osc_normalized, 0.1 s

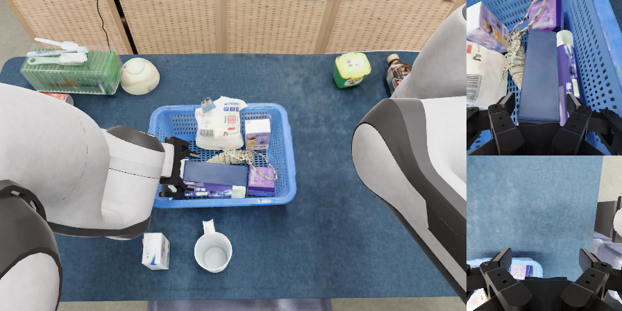R 327 -236 298, -2 -2 -100, -100 0 2, 85. L 427 108 75, 19 -55 -81, -95 10 -28, 66. Camera 100 18 846, 43 -1 -90, -3 -100 0

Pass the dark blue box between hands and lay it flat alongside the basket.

[0.037, 0.085, -0.011, 0.002, -0.018, 0.002, -1.00, 0.000, -0.002, -0.002, 0.000, 0.000, 0.000, -0.56]
